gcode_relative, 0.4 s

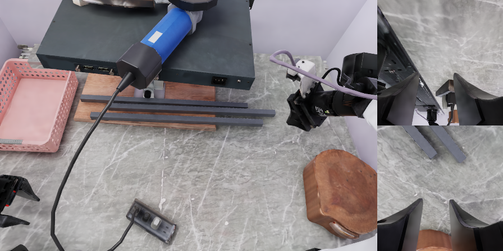R 380 -312 139, 49 40 -78, 73 -68 11, 34. L 133 325 95, -3 -11 -99, 99 -13 -2, 47. Camera 2 -3 700, 51 -4 -86, 1 -100 6

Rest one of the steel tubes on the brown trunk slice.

T1 G91 G1 X15.9 Y0.3 Z-26.7 A-4.8 B4.8 C13.3 S33.7
T2 G91 G1 X-0.1 Y-0.5 Z0.8 A0.1 B0.0 C0.0 S47.5
